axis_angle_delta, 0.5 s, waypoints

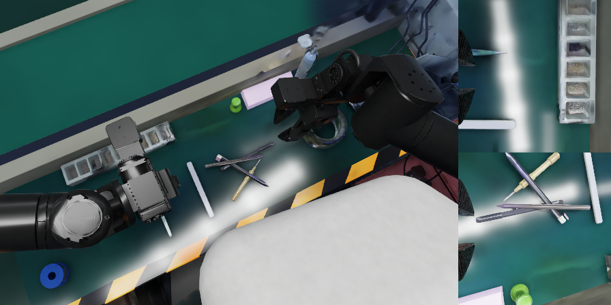R 377 -78 90, -6 39 -92, 98 17 1, 29. L 256 199 93, 16 6 -98, 35 -94 0, 23. Camera 148 58 846, 23 -2 -97, -7 -100 0

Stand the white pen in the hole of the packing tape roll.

right position: -6.2 13.8 -3.1; rotation: 0.96 0.26 -0.03 6.5; gripper: 2.8
left position: 0.0 0.0 0.0; rotation: 0.04 0.72 -0.70 0.1; gripper: 2.4
